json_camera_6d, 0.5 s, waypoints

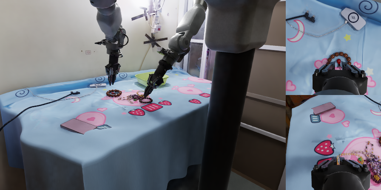R 10 5 955, -54 84 0, -47 -30 83, 9. L -179 -66 1110, -15 89 43, 55 -29 78, 22. Camera 391, 0 -94 -35
{"right": {"position": [0.010, 0.005, 0.955], "rotation": [-0.698, -0.447, -0.559, -0.470, -0.303, 0.829], "gripper": 0.009}, "left": {"position": [-0.179, -0.066, 1.110], "rotation": [-0.822, -0.355, 0.444, 0.549, -0.291, 0.784], "gripper": 0.022}}

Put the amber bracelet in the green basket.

{"right": {"position": [0.056, -0.110, 1.121], "rotation": [-0.842, -0.462, -0.279, -0.193, -0.225, 0.955], "gripper": 0.000}, "left": {"position": [-0.179, -0.066, 1.109], "rotation": [-0.822, -0.356, 0.445, 0.549, -0.289, 0.784], "gripper": 0.021}}
